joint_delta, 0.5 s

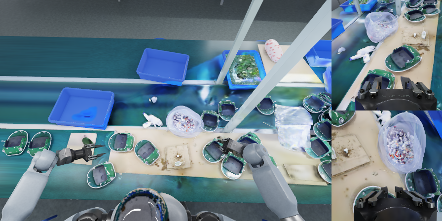R joints -151 11 115 116 31 -23 -49, 407 -365 202, 43 32 -84, 87 -40 29, 16. L joints 137 -19 -97 -112 -43 2 59, 349 307 211, 36 -69 -63, -93 -34 -16, 42. Camera 77 -50 1233, 47 0 -88, 2 -100 1

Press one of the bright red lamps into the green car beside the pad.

R494425505479442491471499 L502576524526512454502501
